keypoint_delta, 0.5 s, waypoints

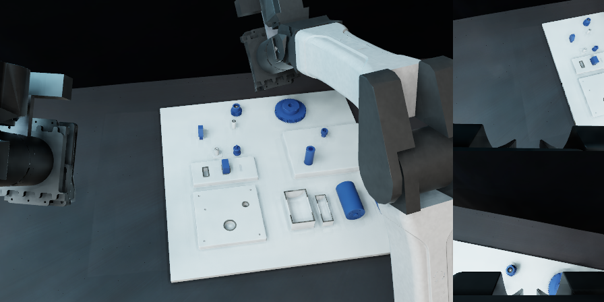R 56 609 676, -24 70 67, 94 1 33, 16. L -232 530 378, 7 79 61, 99 0 -11, 30. Camera 708, -1 76 65, 100 2 0

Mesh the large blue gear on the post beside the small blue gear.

R550504516495528474565528478 L502500500493500501501500499
